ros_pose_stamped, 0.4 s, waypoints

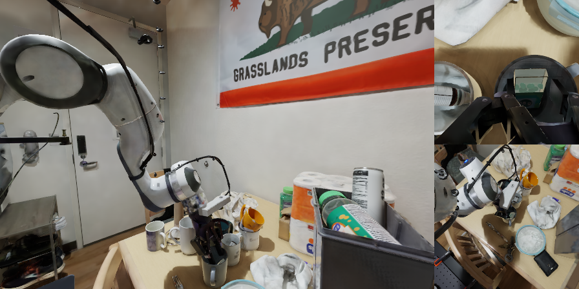R 586 -40 82, 13 -49 -86, -97 -26 0, 45. Camera 248 -463 534, 62 77 -12, 78 -63 0
pose: {position: {x: 0.5863, y: -0.0400, z: 0.0818}, orientation: {x: 0.767, y: -0.586, z: 0.206, w: 0.160}}
gripper: {position: 0.0452}

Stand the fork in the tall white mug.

pose: {position: {x: 0.5701, y: -0.0431, z: 0.1322}, orientation: {x: 0.766, y: -0.600, z: 0.186, w: 0.137}}
